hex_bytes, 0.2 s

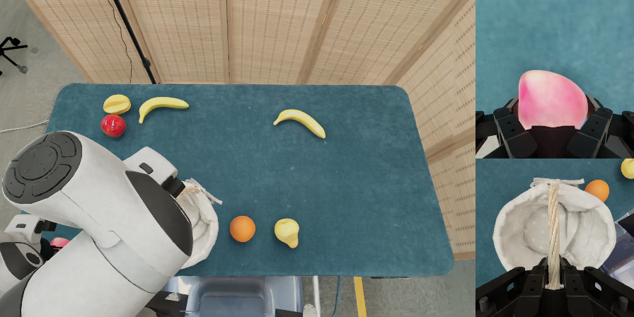R -161 530 73, 0 100 0, 79 -1 -61, 7. L -511 814 13, 0 100 0, 100 0 -6, 73. Camera 851, 1 93 36, 100 -1 0

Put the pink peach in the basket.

800800800800800800FFF8047FC7FF8008008009B8
